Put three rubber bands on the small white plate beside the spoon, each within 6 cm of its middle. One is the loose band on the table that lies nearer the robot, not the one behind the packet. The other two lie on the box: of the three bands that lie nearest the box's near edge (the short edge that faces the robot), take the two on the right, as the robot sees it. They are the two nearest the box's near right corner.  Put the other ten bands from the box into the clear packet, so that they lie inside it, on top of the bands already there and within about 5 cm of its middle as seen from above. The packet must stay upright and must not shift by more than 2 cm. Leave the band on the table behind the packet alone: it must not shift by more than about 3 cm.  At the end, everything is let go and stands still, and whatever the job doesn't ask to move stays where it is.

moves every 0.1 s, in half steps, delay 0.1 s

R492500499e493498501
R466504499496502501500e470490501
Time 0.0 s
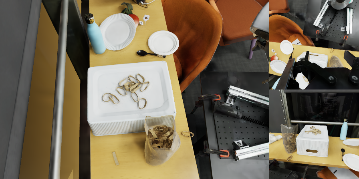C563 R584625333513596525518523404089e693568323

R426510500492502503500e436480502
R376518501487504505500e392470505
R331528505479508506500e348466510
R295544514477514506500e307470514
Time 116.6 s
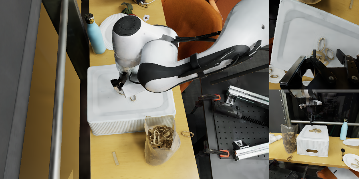C563 R495689348500600500410500456057e608586334

R503558500500500500492
R501570502
R501572502
R498568501
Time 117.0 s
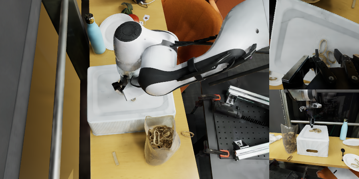C563 R495696348500600500410500456047e607587334

R498558501
R498548501
R501536502
R501528502
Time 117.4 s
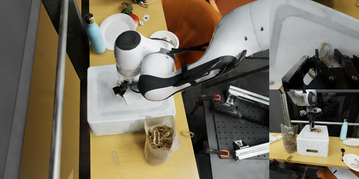C563 R495704348500600500410500456047e605590335

R501518502
R501512502
R503506500
R506502501
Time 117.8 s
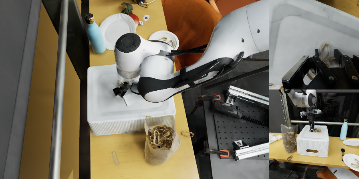C563 R495706348500600500410500456047e604591335

R506502501500500500460
R506500501500500500460
R504500499500500500460
R504500499500500500467
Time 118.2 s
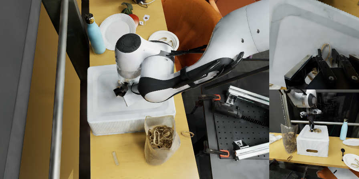C563 R495706348500600500410500456030e604591335

R504500499500500500476
R504498499500500500477
R504498499500500500477
R504498499500500500477
R504498499
R504498499
R504498499
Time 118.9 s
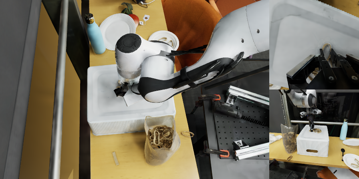C563 R495706348499600500410500456024e604591335

R504498499
R504484499
R503468500
R502442499
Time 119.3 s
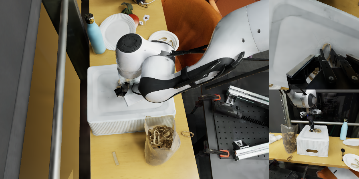C563 R496706348499600500410499456024e604590335

R503420500
R507434499
R507454499
R506478501
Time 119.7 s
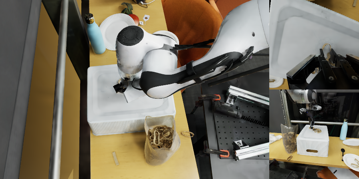C563 R495697348498600500410498456024e607587334

R504494499
R504500499501500494490
hold
hold
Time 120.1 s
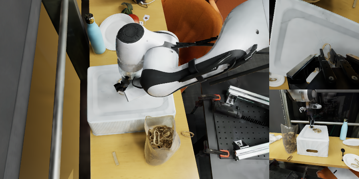C563 R496696348499600500410499456024e608587334

R494496502
R491496502
R491498502
R493500501
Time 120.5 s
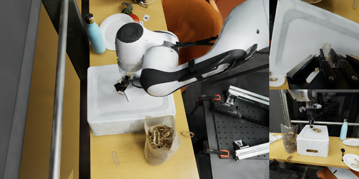C563 R497695348500600500410500456024e608587334

R494504502
R496506501
R497506502
R497504502
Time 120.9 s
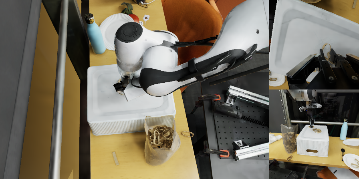C563 R496695348500600500410500456024e608587334

hold
hold
hold
hold
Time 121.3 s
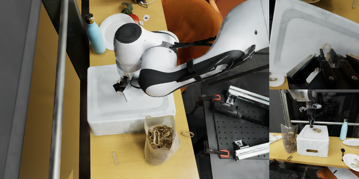C563 R496696348500600500410500456024e607587334

hold
R514482479496486501490
R527466456493474501490
R543446431488460501490
R556430416485452504490
R568426411482450504490
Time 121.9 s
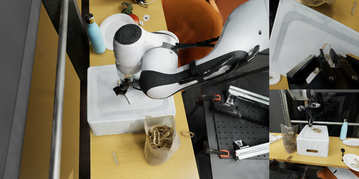C563 R496693343500600499416499446024e609586333

R576428412480450503490
R577440420481454502490
R573452428483458501490
R571464432483460501490
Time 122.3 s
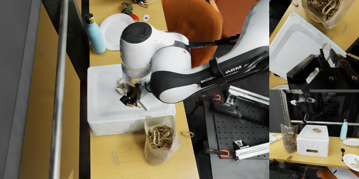C563 R502683330500600492431494428023e616580331

R568472431483462501490
R567480433482462499490
R565486431483464498490
R565490431484464500490
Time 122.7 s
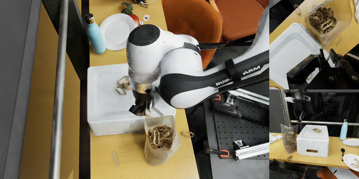C563 R509679320503599486445490417023e620576330

R564492429484464500490
R565496431484464500490
R565498431486464498490
R566510438486464498490
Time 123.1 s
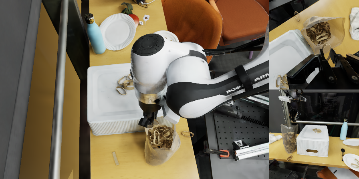C563 R515679310508598482460487410023e623575329

R564522442485462497490
R562540456486468498490
R557552468488472497490
R548564480490482500490
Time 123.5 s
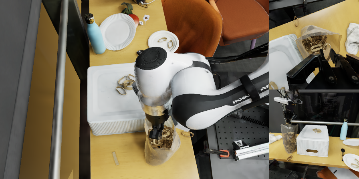C563 R522683302514597479475483405023e623574328

R537572486492488503490
R529578488494494505490
R523580487494496505490
R516572488492498506490
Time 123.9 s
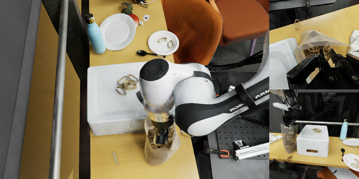C563 R527692301518596479480483404023e622575328

R510562490493498508490
R505540491493498508490
R505520491495498507490
R503508490495500507490
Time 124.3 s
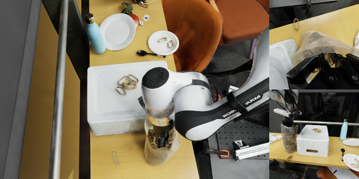C563 R528701301518596479480482404023e619577328

R503502490495500507490
R503502490495500507514
R503502490495500507509
R505502493497498505509
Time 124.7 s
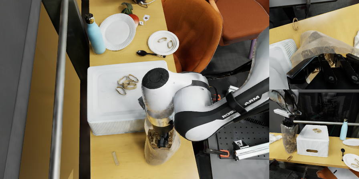C563 R528702300517596478480481404027e619577328

R508500497
R507496502
R507494505
R505494503
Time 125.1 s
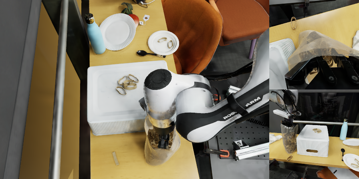C563 R528702299516596477481480404032e619577328

R502496503
hold
hold
hold
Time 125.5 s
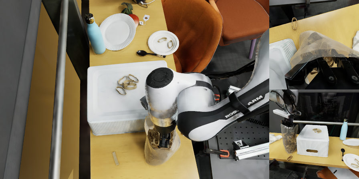C563 R529702300515596477481480404032e620576328

R500482500
R501462502
R491434505501498502500
R482410506504496502500
R467402506512486506500
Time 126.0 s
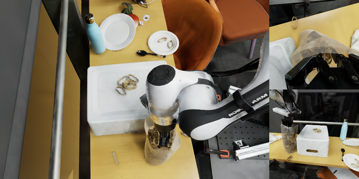C563 R528697300513596477482480404032e622575328

R452402507520476510500
R438414505525470513500
R430426501528466513500
R423434499530466515500
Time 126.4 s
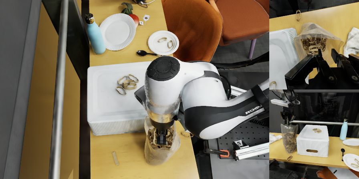C563 R521683300507599485493485401032e626573327

R419438500530466515500
R438460502523476510500
R458482505515486503500
R473502508510492497500
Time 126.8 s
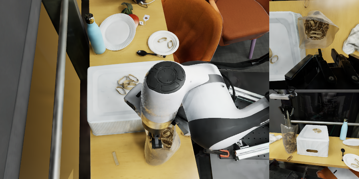C563 R513673299498600496508496400032e626573325

R479510512508496494500
R481510512506498495500
R483508511506498495500
R482504506506498498500
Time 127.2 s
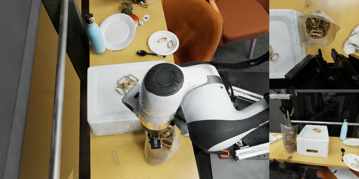C563 R512673299499600498510498401032e625573325

R484500505
R488496501
R494494499
R499494498
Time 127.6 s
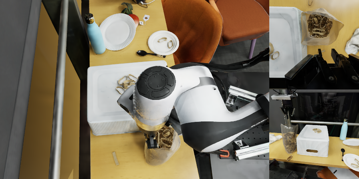C563 R510674300500600500512500401032e623575325

R502496499
R504498499
R506500501
R506500501
R506500501
R506500501
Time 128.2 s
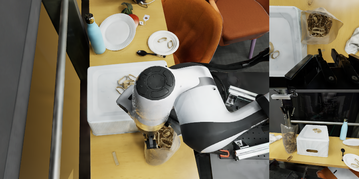C563 R509674300500600500512500401032e622575324

R506500501
R506500501
R504500502
R504500505e503498500
R500502510500496500500e500500503
R495502519500490500500e497502505
R486506531499482498500e491506507
R478510543497472500500e483510511
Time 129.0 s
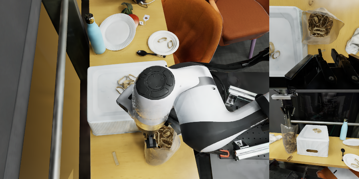C563 R509674301500600500512500401032e622575325

R469514555496466498500e475514514
R461518561494460499500e468520517
R452522565493456501500e459526519
R443524570492452499500e454532523
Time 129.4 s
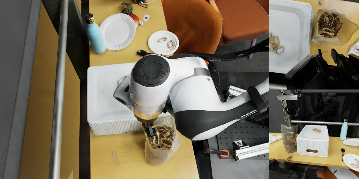C563 R508675310500600502528502404032e621576326

R440528575490448500500e450536524
R438530577490446500500e447538526
R439532581490444500500e447540526
R440532582490444500500e448542528
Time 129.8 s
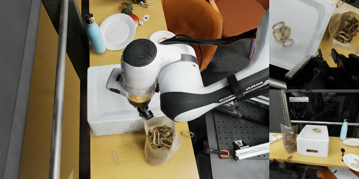C563 R503678324501600502550502414032e617578329

R443530583490444500500e450542527
R446530583491444502500e451544528
R449530581491444502500e454544529
R452530578491446502500e457542529
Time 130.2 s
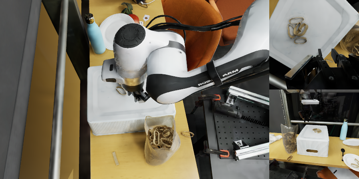C563 R498682339501600503572501430032e612582332

R455528576491448502500e458542528
R459528570491452502500e460542526
R461526564491456502500e464540526
R464524554491460502500e467538523
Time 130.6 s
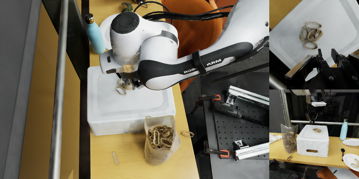C563 R495686352501600503587500450032e609586335

R466520544491466502500e470534521
R469516532491472502500e475530517
R474512518491480502500e480526513
R477508506491488502500e483520511
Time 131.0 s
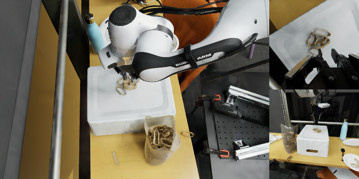C563 R493688360501600504593500464032e606589337

R479506499491492502500
R481506495490494503500
R481506495490496503500
R482506496491496502500
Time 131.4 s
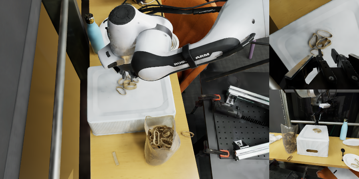C563 R493688360501600503594500467032e606589337

R483506498493498501500
R489506499
R492504496
R496500495
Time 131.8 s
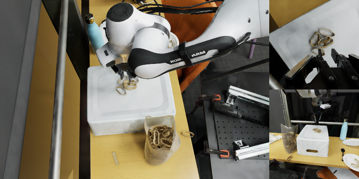C563 R491689360501600500595500468032e604591338

R500498497
R503496498
R503496500
R503498500
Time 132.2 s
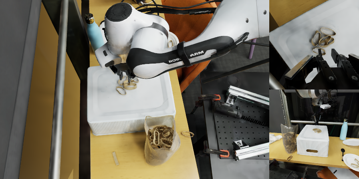C563 R490689360501600500595499468032e604592338

R503498500
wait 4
R503520500500508500524
R502542503500516500524
R502560503500518500521
R499572506501516502512
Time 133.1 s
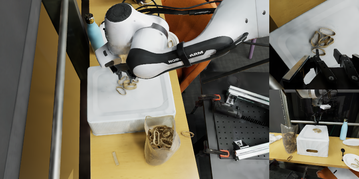C563 R491691360502600499594498465049e603592339

R495568507501512504500
R493562508502508506500
R492546506502506506500
R494534505502504506500
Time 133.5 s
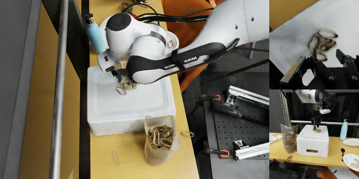C563 R491700360502600499592497462056e601595339

R495522504502504506500
R495514504501504504500
R498508504501504504500
R500504503501504504500
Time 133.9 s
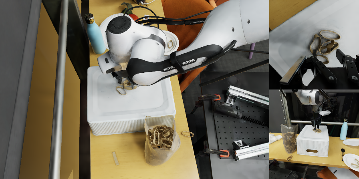C563 R491702360502600499592498461056e601596339

R500504503502504503460
R500504503502504503460
R500504503502504503460
R500504503502504503460
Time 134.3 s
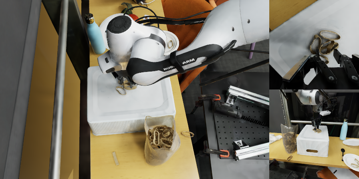C563 R491702361502600498592497461039e601596340

R500504503502504503467
R500504503502502503471
R501504502502502503471
R503502500502500503471
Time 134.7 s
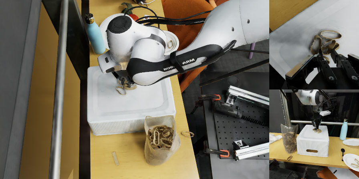C563 R490702361501600499592498460030e601596340

R503500498
R505500493
R505500493
R505500496
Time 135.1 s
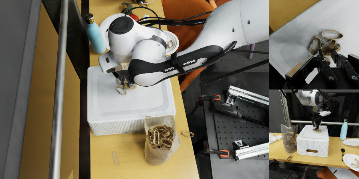C563 R490703361500600500592500460030e601595339

R503484498
R502470499
R502444499
R503422500
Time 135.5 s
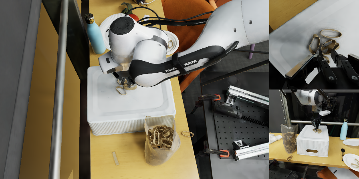C563 R490701361499600500592501460030e602594339

R507432502
R505452503
R504476505
R504492505
